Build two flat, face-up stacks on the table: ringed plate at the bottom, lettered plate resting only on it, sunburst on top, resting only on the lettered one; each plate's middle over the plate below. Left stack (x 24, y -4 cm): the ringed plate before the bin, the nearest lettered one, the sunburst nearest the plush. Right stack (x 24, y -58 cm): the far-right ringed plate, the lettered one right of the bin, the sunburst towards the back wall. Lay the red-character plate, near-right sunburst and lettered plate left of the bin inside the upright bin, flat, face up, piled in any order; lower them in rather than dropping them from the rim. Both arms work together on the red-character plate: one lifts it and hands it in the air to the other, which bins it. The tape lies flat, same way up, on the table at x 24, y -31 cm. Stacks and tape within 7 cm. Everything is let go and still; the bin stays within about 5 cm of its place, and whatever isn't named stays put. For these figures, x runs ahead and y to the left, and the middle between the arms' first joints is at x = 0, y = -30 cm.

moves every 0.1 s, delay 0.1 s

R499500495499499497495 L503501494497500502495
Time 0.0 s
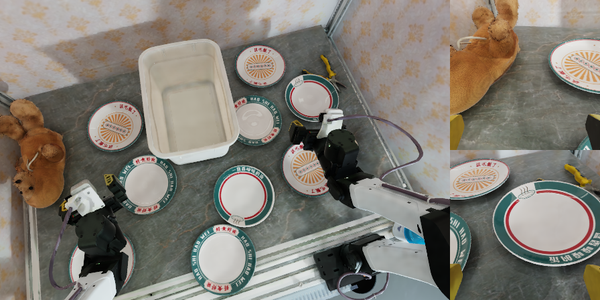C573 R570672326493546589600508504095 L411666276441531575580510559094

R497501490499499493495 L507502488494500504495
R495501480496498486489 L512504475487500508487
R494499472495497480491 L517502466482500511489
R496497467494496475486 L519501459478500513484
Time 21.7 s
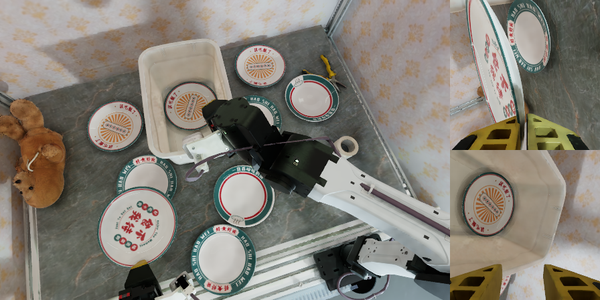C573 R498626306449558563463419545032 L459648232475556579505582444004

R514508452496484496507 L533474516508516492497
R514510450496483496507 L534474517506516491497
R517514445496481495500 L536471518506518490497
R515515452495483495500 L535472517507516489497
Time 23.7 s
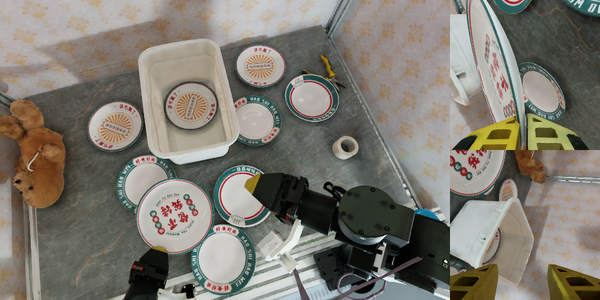C573 R515611265418542538461409516038 L469645239514568572471572437004

R510530480493494489500 L534439526520509480497
R510525480493494491500 L533444525519510481497
R511524478494494491500 L532446525517511482497
R513523477494493491500 L532444527518512482497
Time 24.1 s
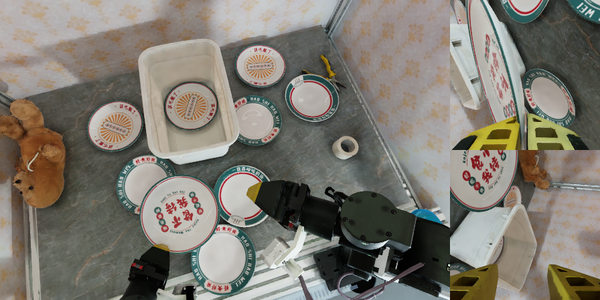C573 R516612262417543535460410515038 L471642240519567572471574439004

R511524480494494491500 L533443526519511482497
R509526485494496490500 L534442526520512482497
R507529488494496489500 L534441526520513482497
R507529489493497489500 L533439528520513482497
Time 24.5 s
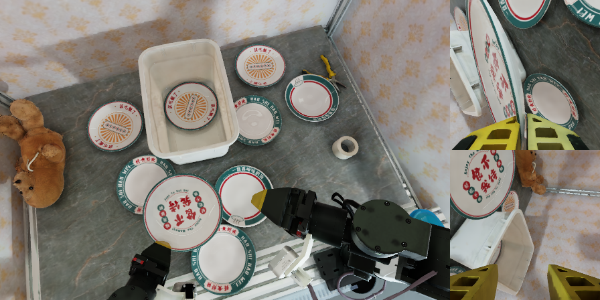C573 R517611259415542532460409513038 L472642242524568569469573439004

R507529491494497489500 L531440527521511483497
R507528491494497490500 L532440526521512483497
R507525491494498491500 L532440526521513483497
R506519493495498492500 L530441526521511483497
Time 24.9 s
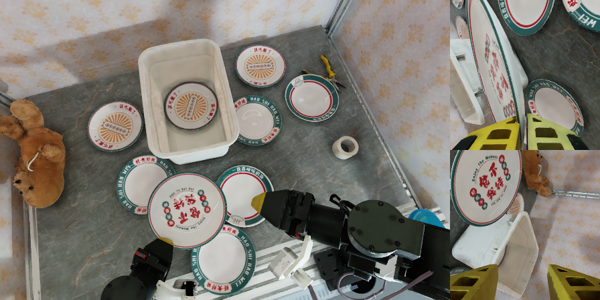C573 R518615258417547530456412515038 L474641243528569566467572439004

R505512495497499495500 L529441525522509484497
R503506497498499497500 L528443523522508484497
R501502499 L527444523521508485497
L526444523521507484497
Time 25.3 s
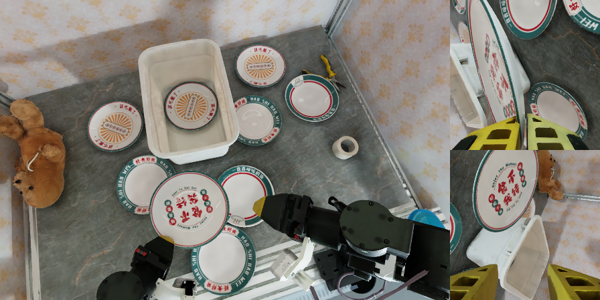C573 R519618257419552527451414517038 L474641244530569566466572439004

L526444523521507484497
R499498501 L523447523521505485497
R499498501 L520454522519504487497
R499498501 L515462520517502489497
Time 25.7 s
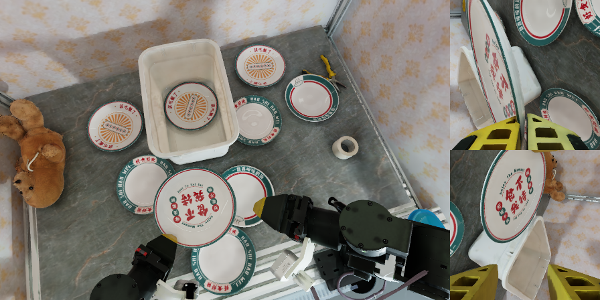C573 R519618257419552527451415517038 L478635245537564567468577445004

R499498501 L512468518515501491497
R499498501 L509473515513500493497
R499498501 L507476513511500494497
R499498501 L506480511509500495497
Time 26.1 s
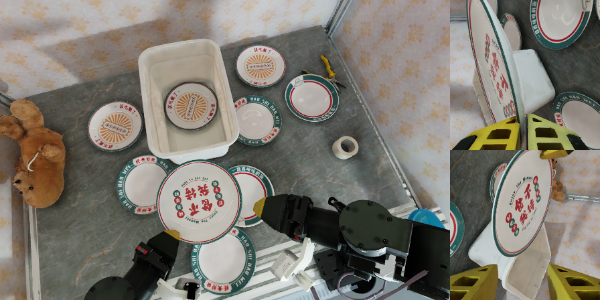C573 R519618257419552527451415517038 L480631248541558571470582451004

R499498501 L505483509508499496497
R499498501 L504486507506499496497
R499498501 L502490505505499497497
R499498501 L500494504503499498497
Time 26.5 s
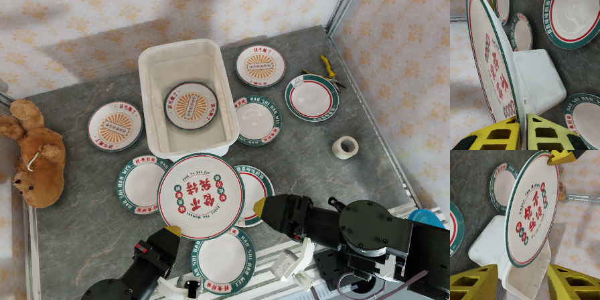C573 R519618257419552527451415517038 L481628250542552574473585456004

R499498501 L500497502
R499498501
R499498501
R500498501 L499502499
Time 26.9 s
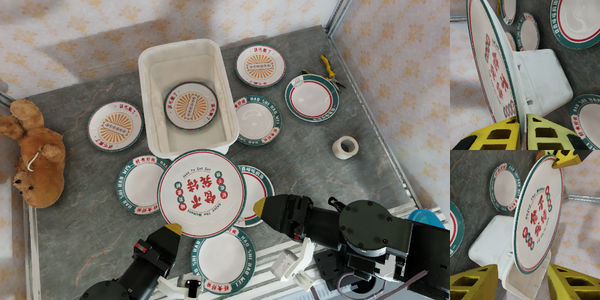C573 R519618257419552527451415517038 L481626250543550575473586457004

R500498501 L499502499
R500498501 L499502499
R499498500 L499502499
R499498500 L499502499
R493507503 L499502499
R488514506 L499502499
R488516505501500500500 L499502499
R488520505 L499502499
R488518505 L499502499
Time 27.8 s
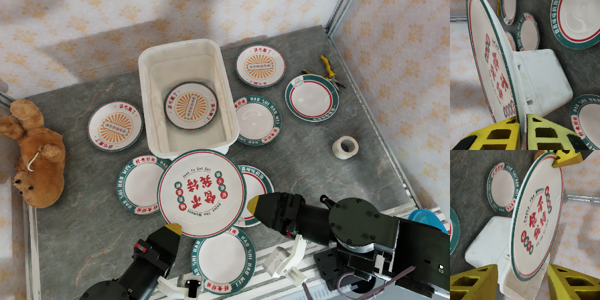C573 R516620258418551527452414517038 L481626250543550575474586457004

R487516506 L499502499
R489515505 L499502499
R491513504 L499502499
R493512503 L499502499
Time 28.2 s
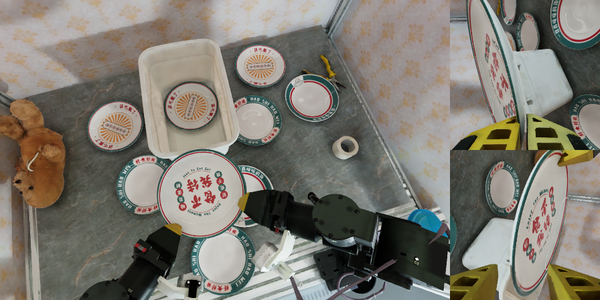C573 R512623260418551527452414516038 L481626250543550575474586457004

R493513503 L499502499
R493515502 L499502500
R493515502 L499503500
R495514501 L499503500
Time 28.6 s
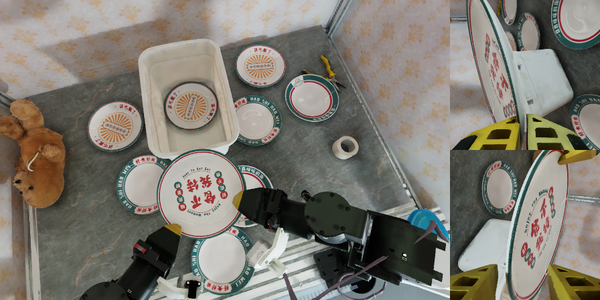C573 R509624261418550527453413516038 L481626250543550575474587457004

R497512500 L499503500
R499511500 L499503500
R500511499500501498462 L500503500
R501511499500501497462 L500503499
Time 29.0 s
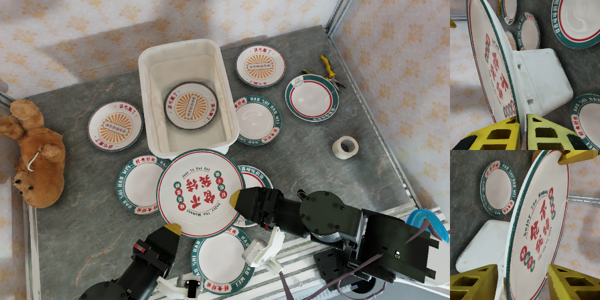C573 R509625261418550528453413516017 L481626250543550576474587457004

R501511499500501497483 L501503499
R499505499 L502504499
R499504499 L502504499
R499504500 L501503500
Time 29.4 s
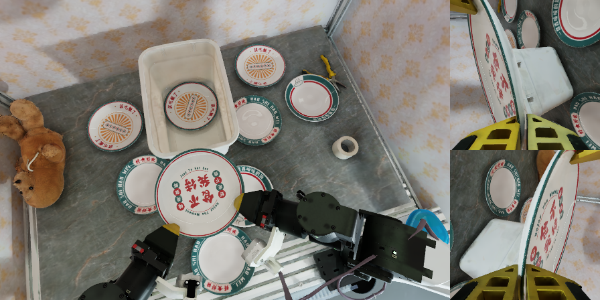C573 R509626261419551528451414516004 L480626250542550576474587457004

R499503500 L502503500
R499502500 L501502500
L502501501
hold
